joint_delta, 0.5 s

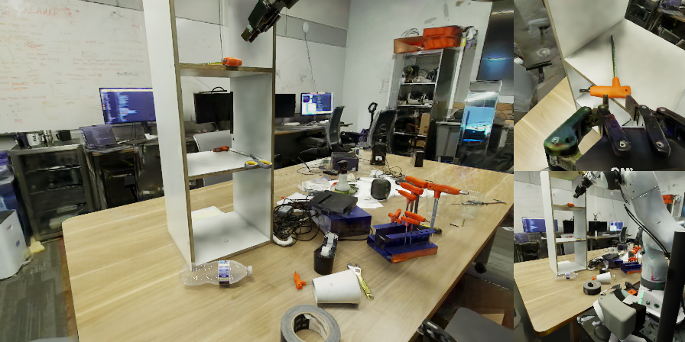R joints 63 28 -93 -80 68 106 114, 719 21 687, 63 39 -67, 59 -80 9, 28. Camera 86 453 536, 78 -56 -28, -59 -81 0

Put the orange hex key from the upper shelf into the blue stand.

R408541574559540518574501
